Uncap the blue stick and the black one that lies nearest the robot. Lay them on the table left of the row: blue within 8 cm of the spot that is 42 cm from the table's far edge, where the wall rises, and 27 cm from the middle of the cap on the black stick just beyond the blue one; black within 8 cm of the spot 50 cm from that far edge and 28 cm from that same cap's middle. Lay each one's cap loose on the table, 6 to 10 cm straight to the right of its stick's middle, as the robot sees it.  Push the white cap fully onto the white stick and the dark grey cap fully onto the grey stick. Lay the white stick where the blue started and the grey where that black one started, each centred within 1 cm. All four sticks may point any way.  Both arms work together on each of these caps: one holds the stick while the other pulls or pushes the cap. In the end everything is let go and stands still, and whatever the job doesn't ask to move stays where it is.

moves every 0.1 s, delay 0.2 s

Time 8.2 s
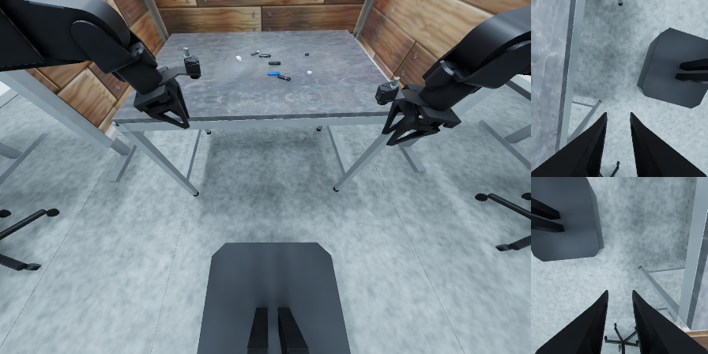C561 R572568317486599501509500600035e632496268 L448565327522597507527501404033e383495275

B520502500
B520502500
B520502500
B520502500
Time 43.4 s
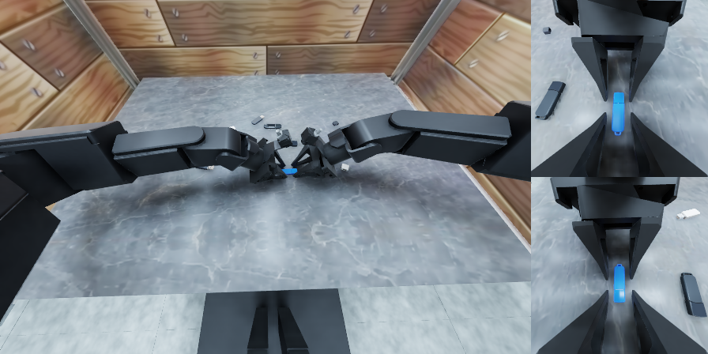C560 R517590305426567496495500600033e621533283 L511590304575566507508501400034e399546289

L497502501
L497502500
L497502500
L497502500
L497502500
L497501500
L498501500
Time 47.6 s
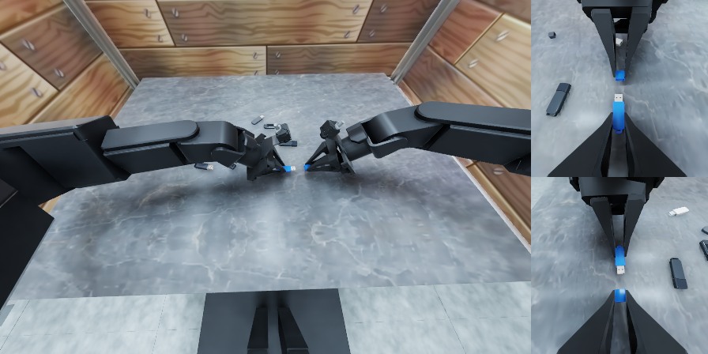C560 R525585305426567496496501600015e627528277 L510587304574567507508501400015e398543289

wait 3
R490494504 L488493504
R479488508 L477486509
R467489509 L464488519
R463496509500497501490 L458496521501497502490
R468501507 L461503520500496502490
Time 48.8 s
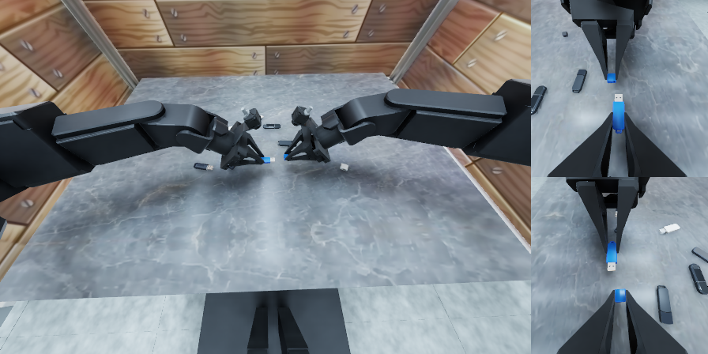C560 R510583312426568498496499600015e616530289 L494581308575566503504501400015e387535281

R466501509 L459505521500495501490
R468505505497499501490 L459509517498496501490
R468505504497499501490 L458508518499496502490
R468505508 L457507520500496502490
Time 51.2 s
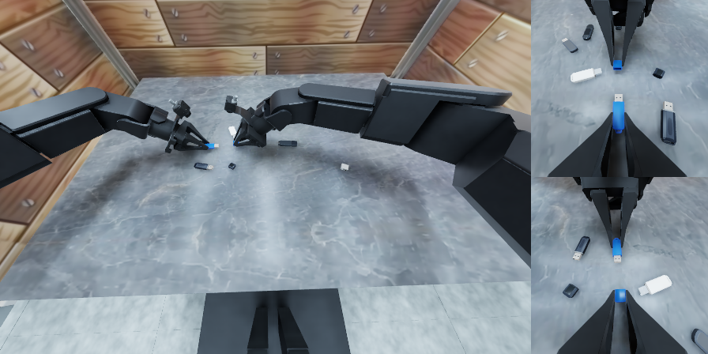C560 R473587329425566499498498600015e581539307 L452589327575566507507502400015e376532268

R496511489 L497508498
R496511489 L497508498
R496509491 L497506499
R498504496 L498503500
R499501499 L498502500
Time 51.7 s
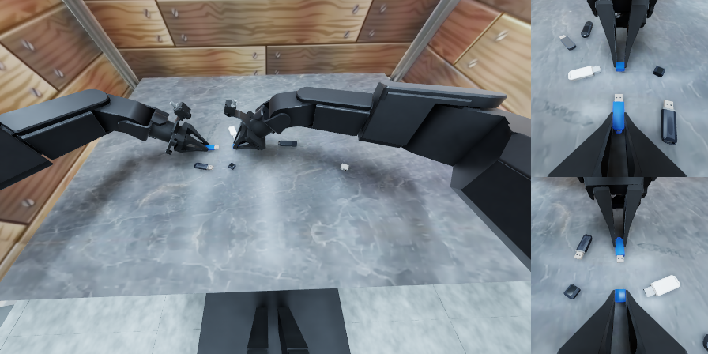C560 R473590327426567498497500600015e581540307 L452590326574567506507501400015e376532268

L499502500
L499502500
L499502500
hold
hold
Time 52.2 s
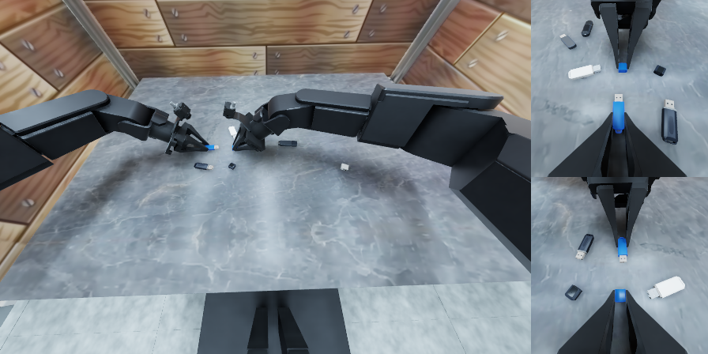C560 R472590326426567497496500600015e580541307 L452590326574567506508501400015e376532268

hold
R500501500500500500514 L499501499500500500514
R500501499500500500514 L499501499500500500514
R500501500500500500512 L499501499500500500512
L500501498
L500501498
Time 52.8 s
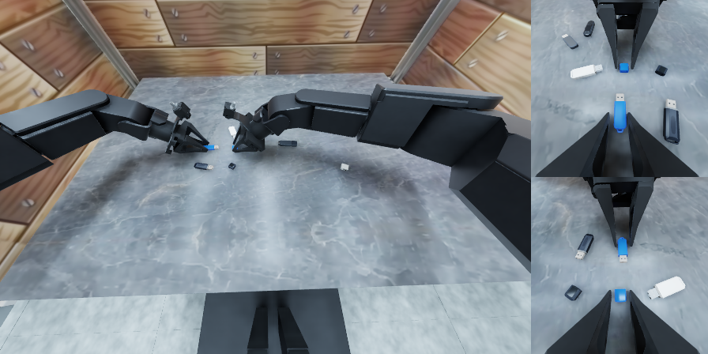C560 R472590326426567497496500600026e580541307 L451590327574566507508501400026e376532268

L500501498
hold
R500492500 L500490499
R500483500 L500480499
R500478500 L501476500
R500476501 L499475503
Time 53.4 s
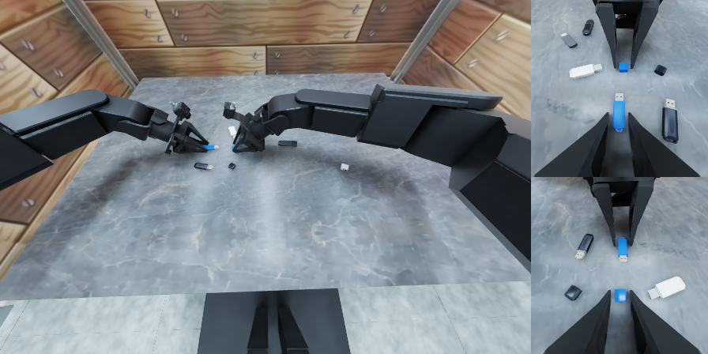C560 R472590326426567497496501600027e580541307 L452590326574567506508500400027e376532268

R509475506502504498500 L502480506502497500500
R519476512502508495500 L506484508501495500500
R530480513502510493507 L511488509501493500507
R535485515501513491507 L514490513502492500507
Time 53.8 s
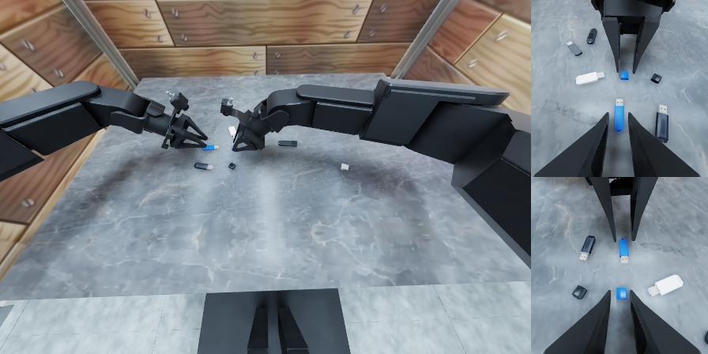C560 R474587326429571498500502600027e582539307 L453585327574567507510500401027e376530267

R523486508501508495500e518494494 L512492506502496499500
R522487507501507495500e516495494 L515492506501496498505
R528488511499512492500 L519493510501494498505
R523491508500508495500 L517494505501497499500
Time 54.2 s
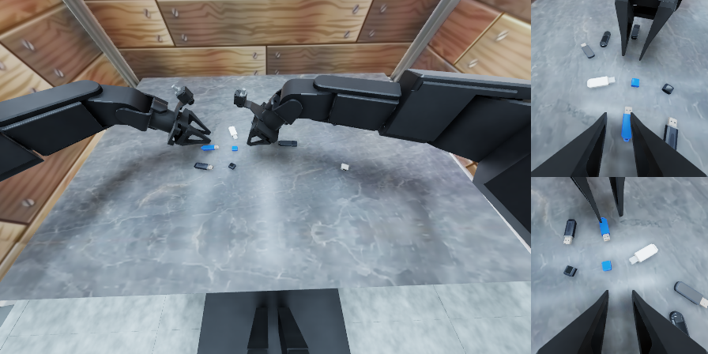C560 R485585331440579509516501599034e589535306 L455583331571568517522501402034e376529268

R524489509500508495507 L518493505501497499500
R531488512499512491507 L519493510501493498500
R523486510500508495500 L518494505500497498500
R524488511499509495500 L519495503500498498507
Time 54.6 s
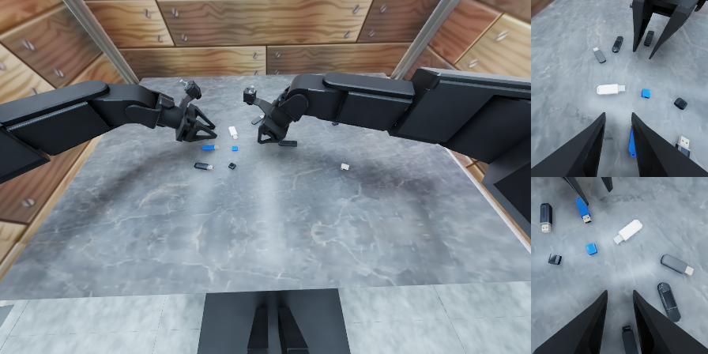C560 R495586334451586514531502595038e593534304 L459583336569568525532502405037e377530269

R531492511497512491500 L519495509500493498507
R523489510499508494500 L517495504500496498500
R525489511498509495507e510492495 L519495503500497498505
R531492511496512492507e510492496 L518495510500493499500
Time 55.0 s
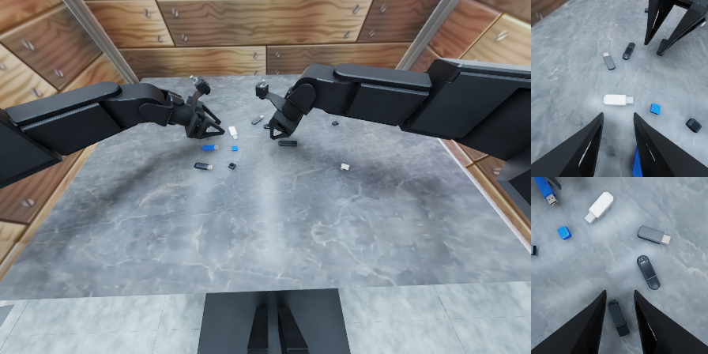C560 R505585337463591517544501590040e596531303 L464583340567568531540502409043e379532272

R523491510498509496500 L518494505501497498500
R526489512497510495500 L520493504501498497500e507510507
R533488515495514492500 L518493510501493498500e509512508
R526488517499511495500 L518492507501496498500
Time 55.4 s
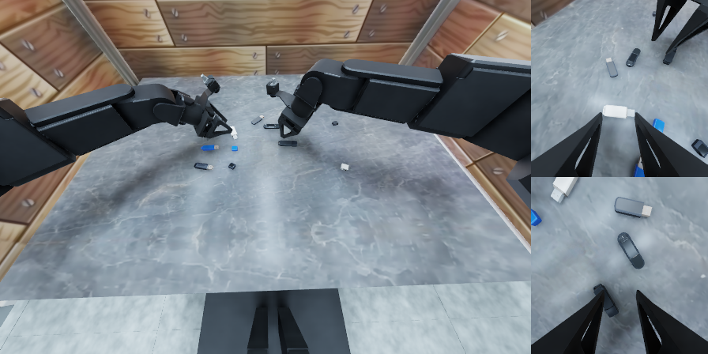C560 R515586339475596515555501584046e598529302 L468583343564568536548501412046e381534275

R527490515498511496500e506477498 L519492504501497498500
R534493513494513493500e504473499 L517492511501493499500
R530490515498509493500 L517493506501497499500
R529490516497511495500 L520492506502497498500
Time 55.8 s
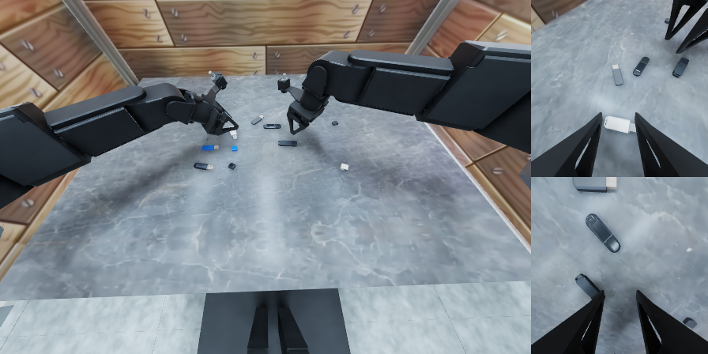C560 R524586342486599510567502574046e599525302 L472583347560568542557500418046e384537278

R534494512493514493500 L517493511502493499500
R527492513496511496500e500475500 L516493506501496499500
R528489515496511497500e500471500 L519492505501497498500
R536488516494513493500 L517493510501493498500
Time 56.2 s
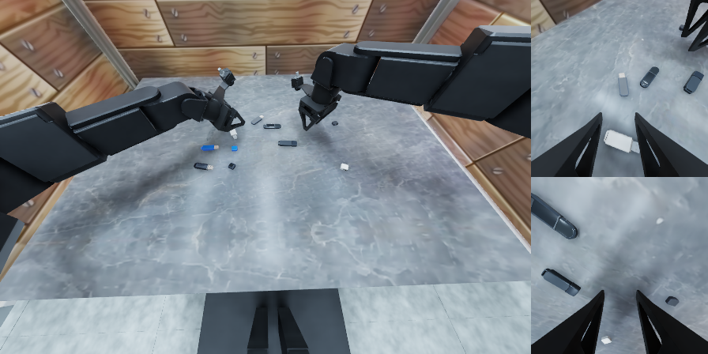C560 R535586346496600502577502563046e600520302 L477583350556568547564501423046e388540281

R527492515496511496500 L517493507501496498500
R524494512496510497500 L516493505501498499500
R523492509495510497500e495478501 L511493508502495499500
R522491512497509497500e493474501 L513493507502496499500
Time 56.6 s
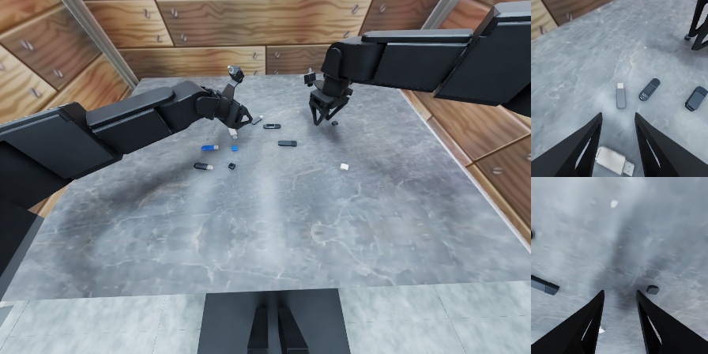C560 R544585350503600494585501553046e599514302 L482583353553568552570500429046e393542285

R521487514499507495500 L514494504501498499500
R508489508499504499500 L509494503
R505495505499503500500 L507496503501499499500
R506496505499504500500e491482502 L505498504
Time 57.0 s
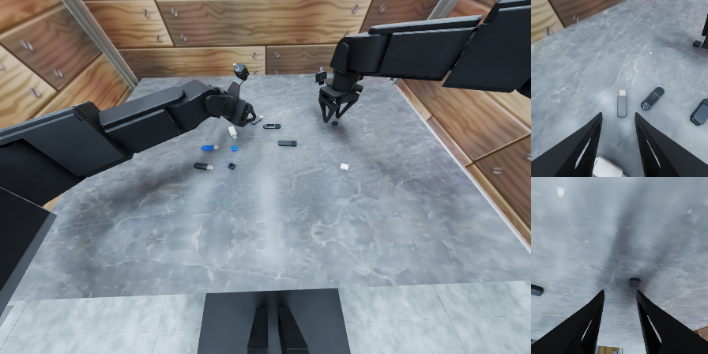C560 R552585352506599487590500543046e597509303 L485583356549567555574501433046e396543288

R507497505499504500500e489480503 L507499503501499499500
R511492508500502496500 L507501504e506507503
R507492508500503500500 L505501504500498499500
R506495506499504500500 L504500505500497499500
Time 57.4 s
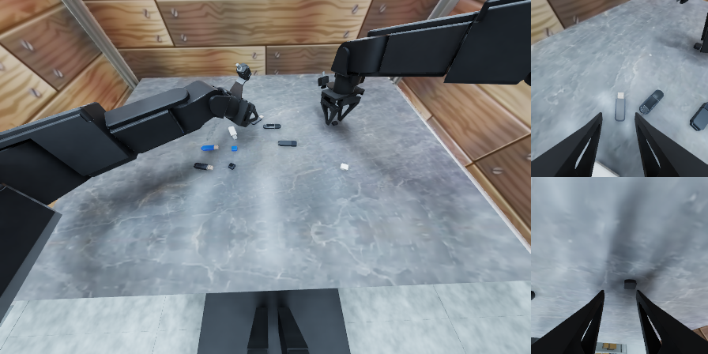C560 R555587352507598483592500539046e594506304 L486583356549567556575501434046e397545288

R504496504499503500500e494490501 L504497505
R501496503e494490501 L503496505
R502491504 L502496504
R500488506 L501496504
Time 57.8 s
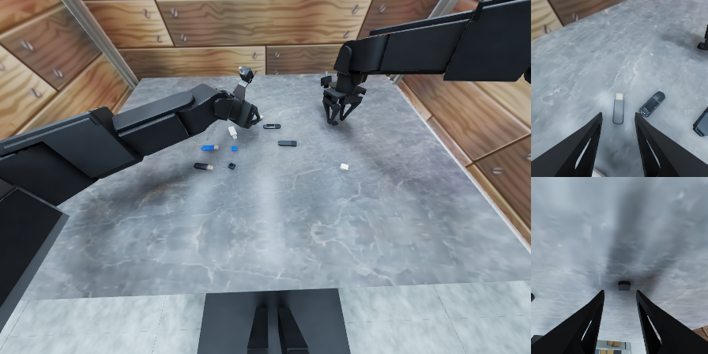C560 R557588353507598480593501536046e593505304 L487585356548567557576501435046e399546289

R499488506 L501495504
R499489505 L502495504
R499492504 L501495504
R500497501 L501495503
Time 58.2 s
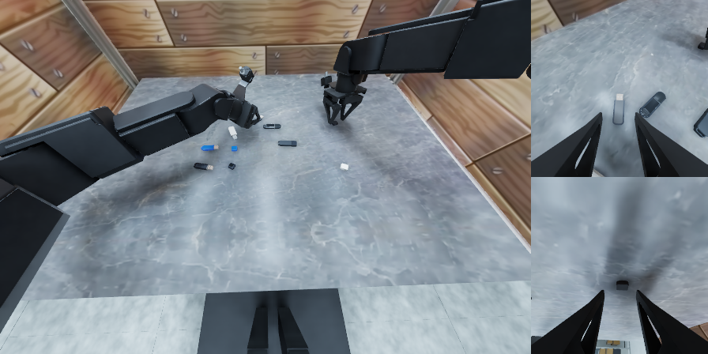C560 R557587353508598481593499536046e592504304 L487585357548567557576500435046e399547289

L500496502
L500497502
L501499501
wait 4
R500501501501502500490 L501501502500501500490
R501502501501504500490 L503502503500503500490
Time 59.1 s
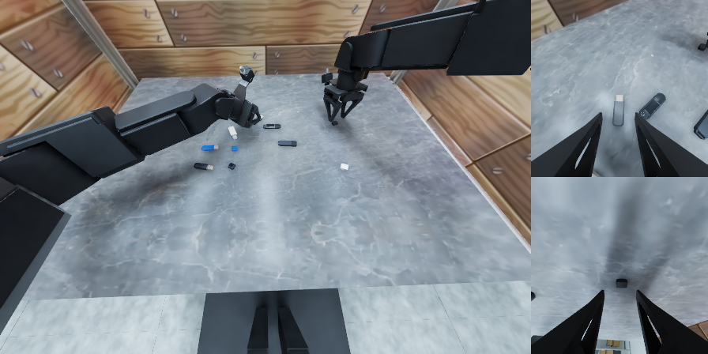C560 R557586354508598481593500536046e592503304 L488585357548567557576500436046e399547289

R501504500500503501495 L503503505500504500494
R501506501500503501500 L502503506500504500500
R502507500 L500504504
R502509499 L499505502
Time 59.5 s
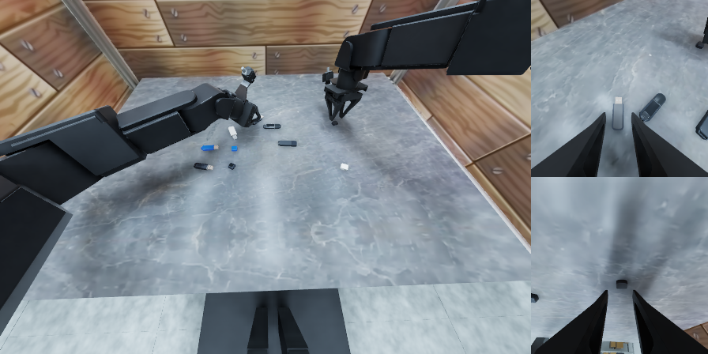C560 R557586355506598483594500533036e592503304 L489585358550567555573501432036e400547290

R501511498 L501507500
R502513498e496505503 L501509499
R501516497e495507503 L501512498
R504516496498500498500 L500512497
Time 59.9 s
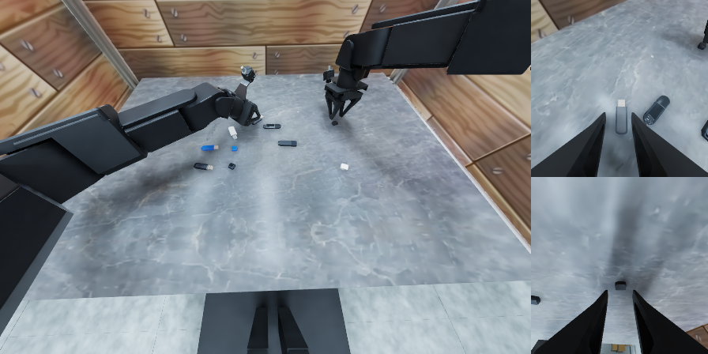C560 R557586356505599484595501531036e592503304 L489586360551566555573501432036e400547290

R501516496 L500514496
R500519495497500498500 L500516495
R500518495497500498500 L501515495
R500515495 L501511495
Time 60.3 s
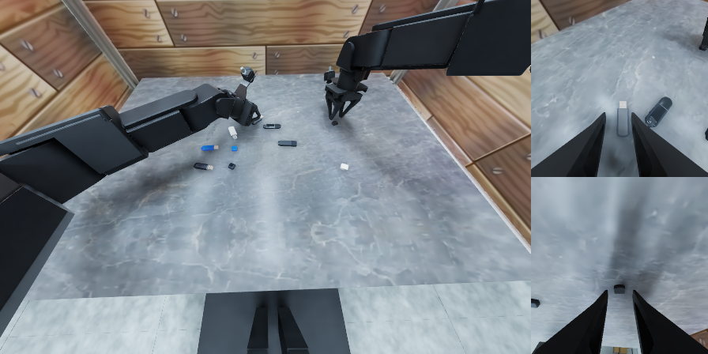C560 R557587357504599485595501530036e592503304 L489587360551565556573500432036e400547290

R501512495 L501508496
R502511495 L500508496
R502511495 L501508496
R501510496 L500508496
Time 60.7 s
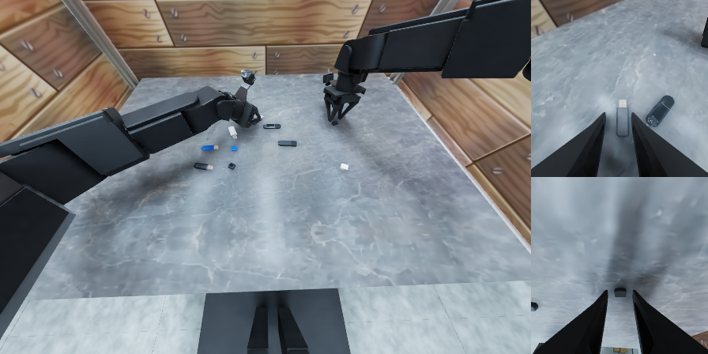C560 R557589356504599484595501530036e591505305 L489588360551566555573500432036e400547290

R500505498 L500507497
R499502499 L500504498
hold
hold
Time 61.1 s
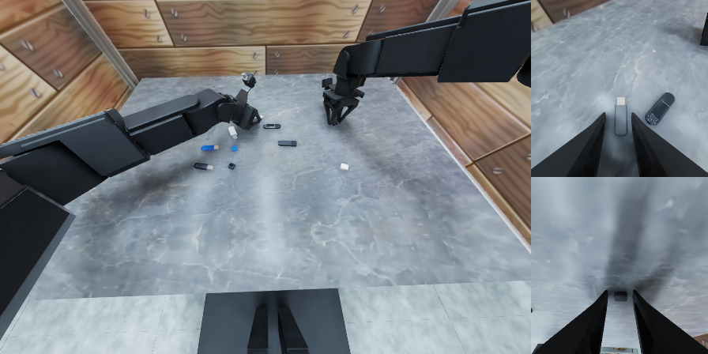C560 R557591355505598482595500530036e591506305 L489590359551566555573500432036e401548290

hold
R500501499500499500464 L500501499500500500464
R500501499500499500464 L500501500500500500464
R500501499500500500480 L500501499500500500479
R500501499500500500484 L500500500500500500483
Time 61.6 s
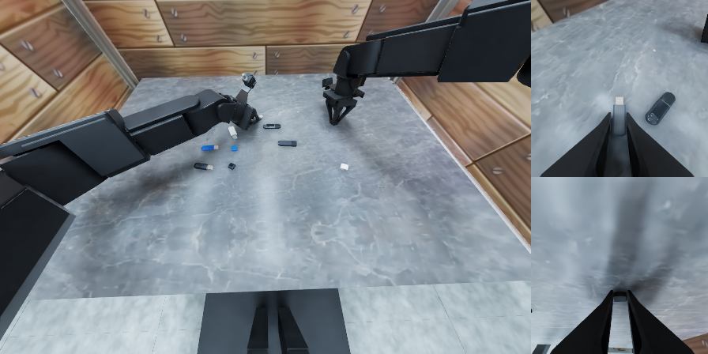C560 R558591355505598482595500530019e591506305 L489590359551566555573500432020e401548290

R500501499500500500484 L500500499500500500483
R500501499500500500484 L500500500500500500483
R500492499 L500491499
R500482499 L500481500
R500477501 L500475501
R500474503 L500473502
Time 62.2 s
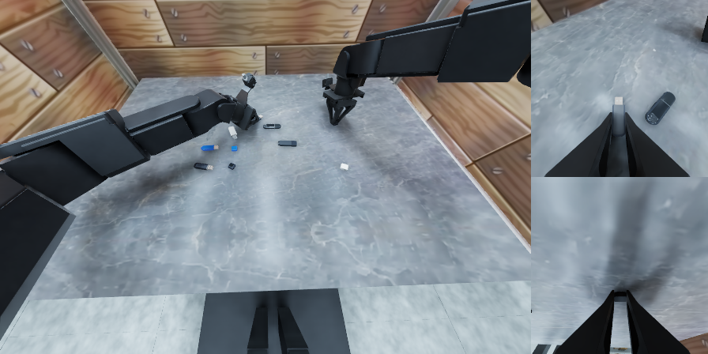C560 R557591355506598482595500530017e591505305 L489590359551567554573500431018e401548290

R501476503502495501490 L501474501
R500480500502490501490 L501478499502501498490
R501487496502486500490 L502484495502503499490
R501489494502482500490 L500487495502503499490
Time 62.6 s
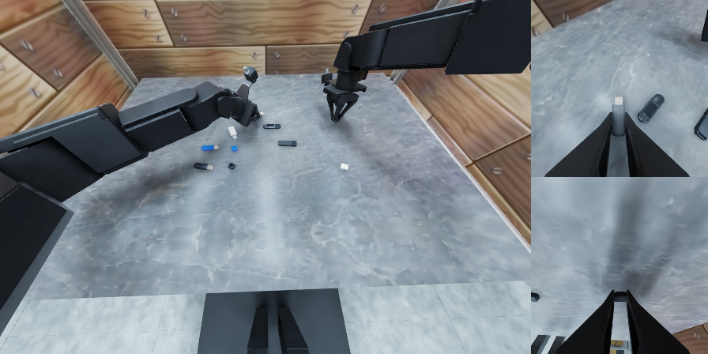C560 R556586354506598481594501535017e592503304 L490585357551568553572500431018e400546291

R501490493502481500490 L500488494502503499490
R502490494502481500490 L500490494501503500490
R501490494502481500490 L501492492501503500490
R501490495502482500490 L501491493501503499490
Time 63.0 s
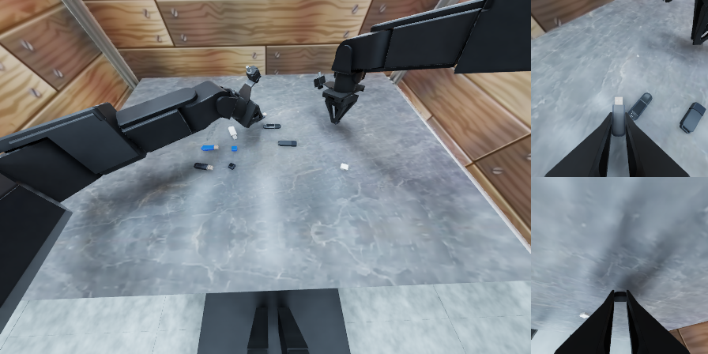C560 R555585350511598483581502559017e593501303 L493584354554567551569500427018e400546290

R500490494502482500490 L501492492501504500490
R501490495503482500490 L500494492501503500490
R501490494502481500490 L500495491501503500490e495502496
R501491494502481500490 L501495490501503500490e496502496
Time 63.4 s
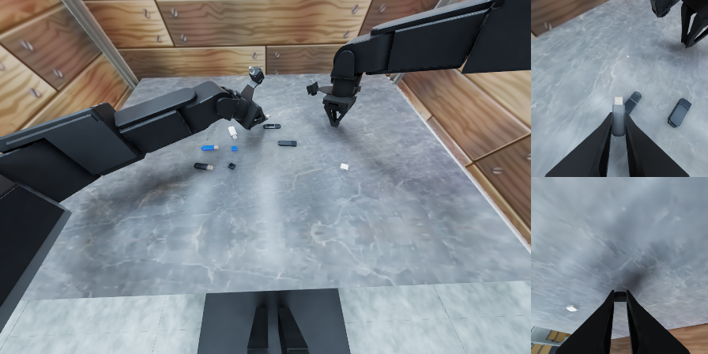C560 R554585346515598487560502580017e594500303 L495583351557567548565500424018e400546290

R500491495502481500490 L501494492501503499490
R500490495502482500490e509497495 L501494491501503499490
R500490496502482501490e509498494 L500495491501502500490
R497492494502482502490 L500497490500503500490
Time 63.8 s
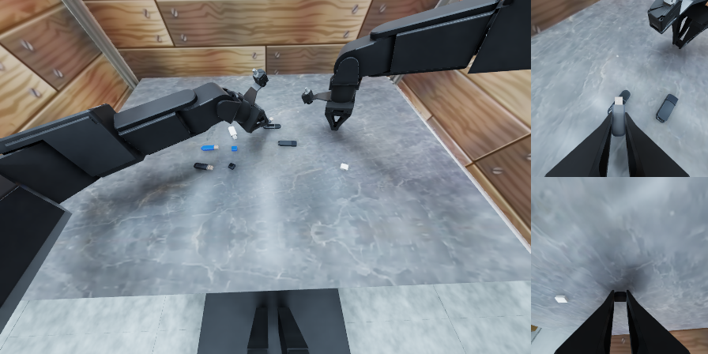C560 R553585342519598491534502594017e595499302 L498582347559567545560500420018e400546290

R497493494502482501490 L501497490500504500490
R496493492501481501490 L500498491500503500490
R498492494502481501490 L500498490500503500490
R497491494502481502490 L501499489500503500490
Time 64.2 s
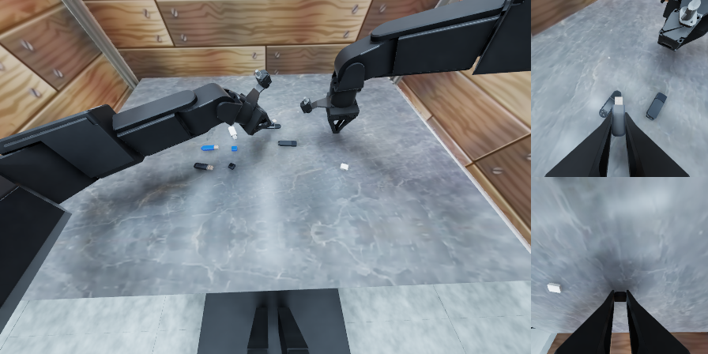C560 R552585339520598496507502600017e596499301 L500581343562566542556500417018e400546290

R496490495502481502490 L500500489500503500490
R496490495502481501490 L501500488500504500490
R496490496503481501490 L501500489500503501490
R495490495502481502490e510504495 L500500490500503501490
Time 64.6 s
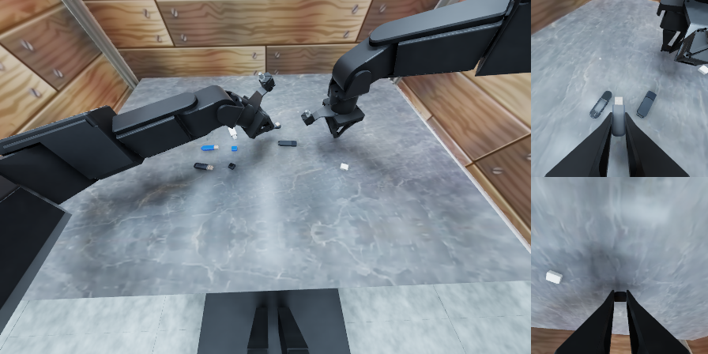C560 R551586335520598501477503597017e597499301 L502581339564566539552500414018e400546290

R495491494502482502490e511506495 L502499489501504500490
R495495493502482502490 L502498489501503500490
R496499489500481501490 L502499489500503500490
R495497490500481502490 L503499489500504500490
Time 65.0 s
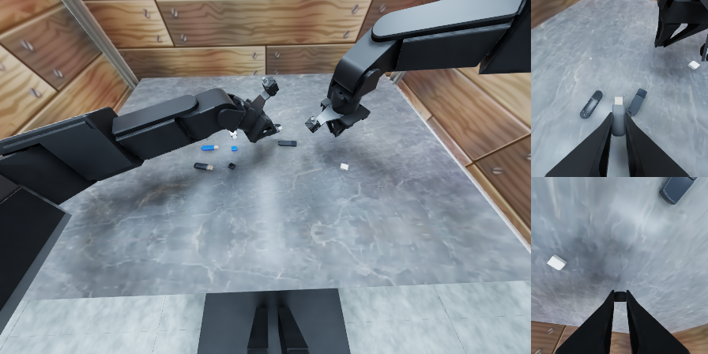C560 R550583333518598509450501587017e599500300 L504581335566566536548501412018e400547290

R496496492501481502490 L502499489500504500490
R496496491501482502490 L504499488500504500490e499505497
R495496490500482502490 L504499488500504500490e500506498
R494496491501481502490 L505497489500503499490
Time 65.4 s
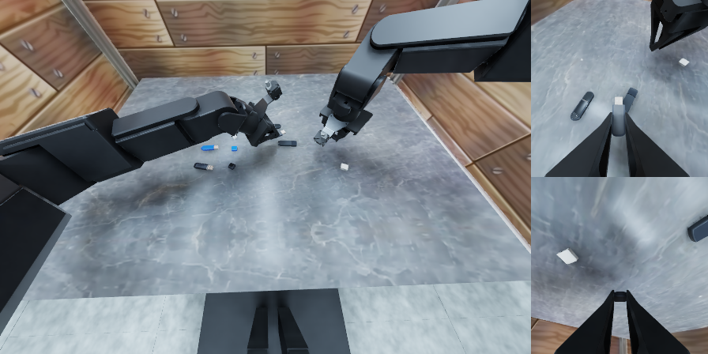C560 R549583329515598513427502569017e601504299 L505581331567567532543501410018e400547290

R494496492501481502490 L506493491501504499490
R494497490500481503490e510520495 L508493490502504499490
R493496491501482503490e508505495 L508493490501504499490
R495493490501481502490 L509494487500505499490
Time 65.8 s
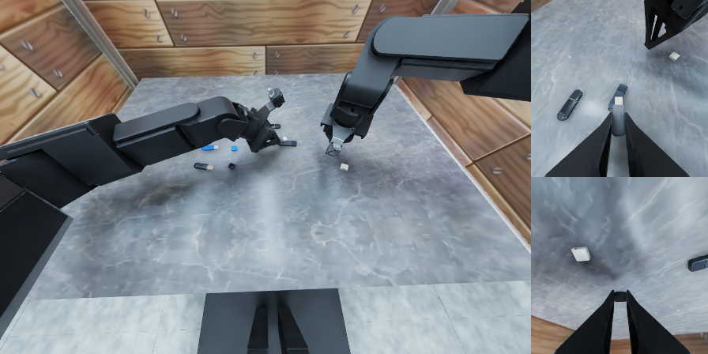C560 R548584325511598516411503545017e604511299 L507583327568567529539500408018e400548289

R495492489502479501490 L508495488501505499490
R494492486502479502490e500461494 L508496488501505499490
R500493488502478499490e495448495 L509497487500505499490
R507488493503480496490 L509497487500505499490
